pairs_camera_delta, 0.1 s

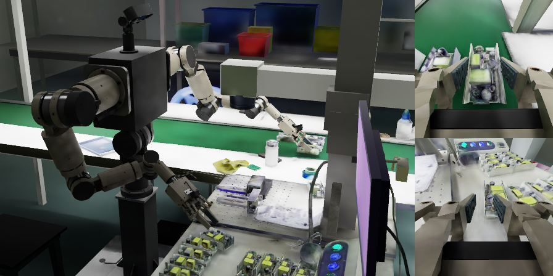R 10 275 1576, 66 66 -35, -64 26 -72, 30. L 482 42 2282, 72 70 -2, -34 33 -88, 49. Camera 833, 0 -94 -34

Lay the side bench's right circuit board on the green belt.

R: position x=+0 y=+3 z=+1 grip=+1 | L: position x=+0 y=+3 z=+1 grip=-43
